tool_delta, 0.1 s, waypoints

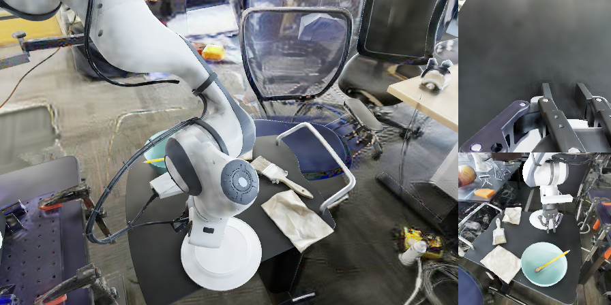R -103 639 438, -35 85 39, 74 0 67, 30. Camera 654, 0 68 73, 100 0 0

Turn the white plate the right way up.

R482500493501498499500
